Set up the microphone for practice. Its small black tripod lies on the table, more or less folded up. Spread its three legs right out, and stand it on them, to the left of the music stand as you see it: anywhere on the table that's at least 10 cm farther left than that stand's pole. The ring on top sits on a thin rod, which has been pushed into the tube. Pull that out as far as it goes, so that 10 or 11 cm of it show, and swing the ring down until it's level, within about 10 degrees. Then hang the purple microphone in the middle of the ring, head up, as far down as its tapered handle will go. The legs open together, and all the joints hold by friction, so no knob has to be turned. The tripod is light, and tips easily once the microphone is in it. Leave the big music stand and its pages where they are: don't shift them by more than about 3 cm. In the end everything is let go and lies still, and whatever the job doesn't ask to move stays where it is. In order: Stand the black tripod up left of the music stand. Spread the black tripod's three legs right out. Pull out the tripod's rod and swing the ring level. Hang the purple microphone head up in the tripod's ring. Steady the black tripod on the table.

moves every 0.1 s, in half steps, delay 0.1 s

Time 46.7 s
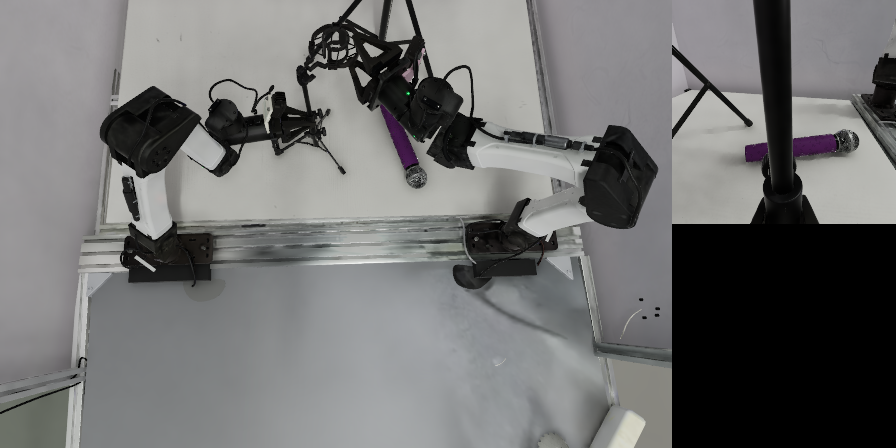C577 R507663369434493575514401503069 L490713359599503516516496401018

R484572493492490471500 L498506508504494502490
R484574493490490471500 L498506508504494502490
R484572493489490473500 L498506508504496502490
R486572495489492475500 L498506508504496502490
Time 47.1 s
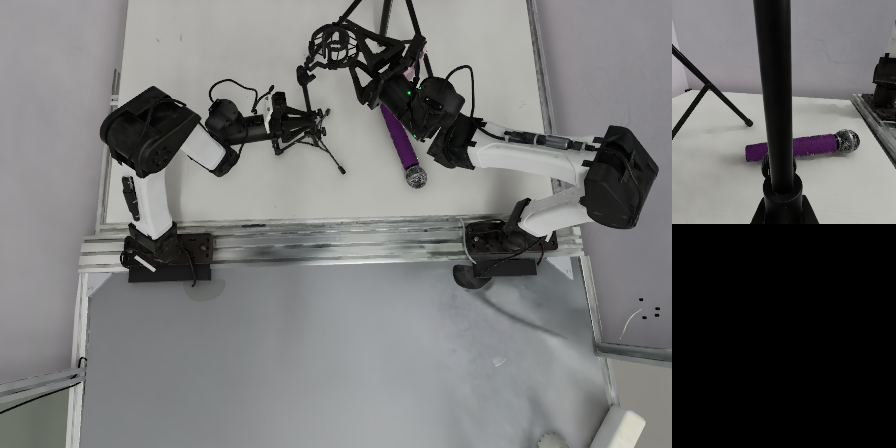C577 R507663369434492575514401501075 L490713359599504516516496401018

R488572495489494475500 L498506508504496502490
R501570490487496477500 L498506508504496502490
R511568483487498479500 L496506508504494502490
R530556466489500481500 L496506508504494502490
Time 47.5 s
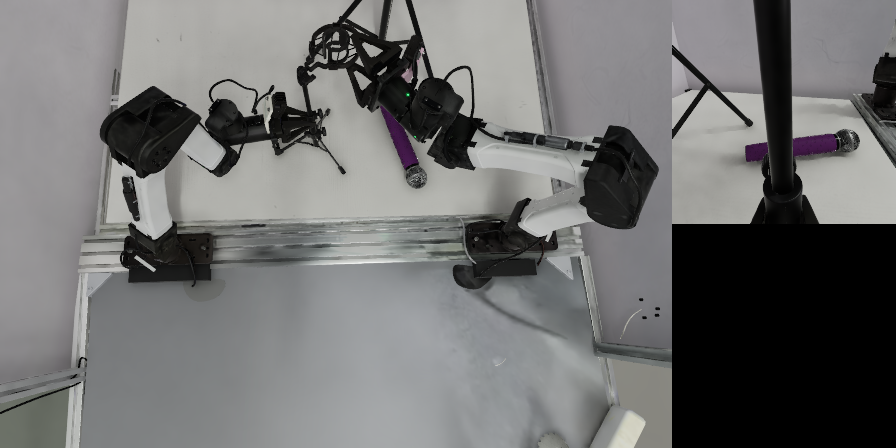C577 R507666368432496573509400503075 L490713359599504516516496401018

R545530448493500490500 L496506508504494502490
R560506435496500494500 L496504508504494502490
R564498425 L496504508504494502490
R547508447496504494500 L496502508504494500490
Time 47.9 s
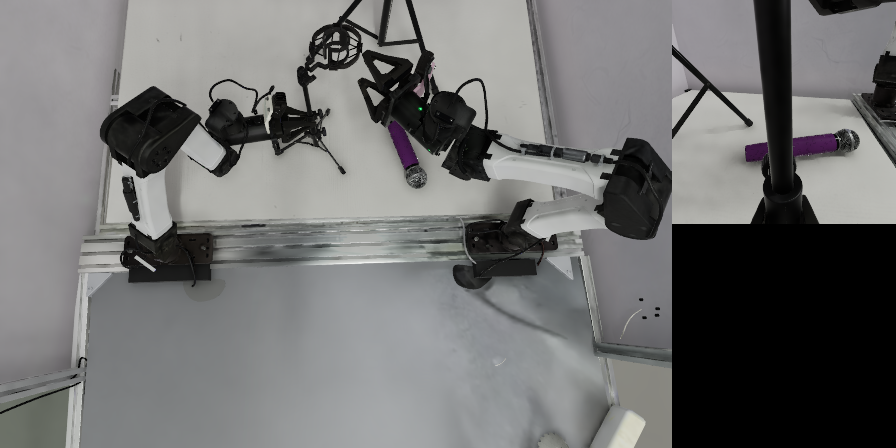C577 R513669361430499572506400504075 L490713359599504516516496401018

R538520460494506492500 L496504508504494500490
R530530470493506488500 L496502508504494500490
R531540480493506484500 L496504508504494502536
R535534490497506482500 L496502508504494500536
